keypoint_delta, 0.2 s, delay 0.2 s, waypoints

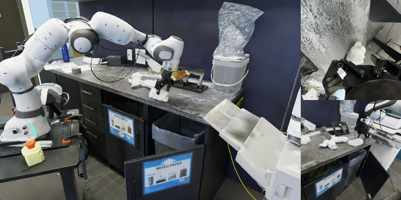R 77 438 1159, -19 96 18, -71 -1 -70, 88. Camera 493, 0 39 92, 100 0 0

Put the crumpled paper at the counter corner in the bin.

R501524504500500495504500505
